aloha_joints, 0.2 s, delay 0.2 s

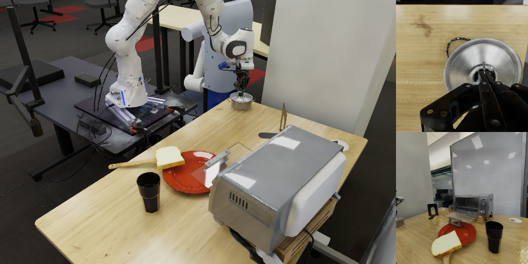R joints 25 33 21 -122 -26 151 68, 379 417 75, 0 0 -100, 5 100 0, 3. Camera 1080 -918 808, -50 67 -55, 80 59 -1
[0.429, 0.578, 0.372, -2.123, -0.448, 2.635, 1.181, 0.04]

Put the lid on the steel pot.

[0.438, 0.581, 0.364, -2.122, -0.456, 2.647, 1.189, 0.00]
